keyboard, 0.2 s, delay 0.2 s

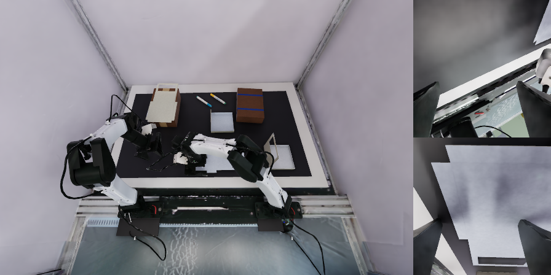R -37 837 309, 3 100 -2, -1 2 100, 89. L -277 781 344, 47 88 -3, 88 -47 -3, 89. Camera 855, -2 87 49, 100 3 0

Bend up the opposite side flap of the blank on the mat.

R> a1 f1 w6 i3 x8
